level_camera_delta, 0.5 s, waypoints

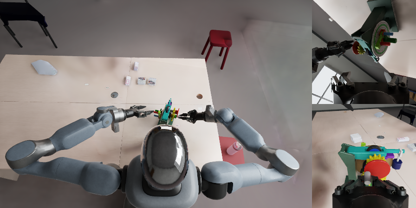R 173 1078 556, -80 54 25, 30 0 95, 15. L -31 957 546, 79 42 44, -61 45 65, 80. Camera 1247, 1 85 52, 100 -1 0

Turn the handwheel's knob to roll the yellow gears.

R502505501500501499485 L500500500500500500501
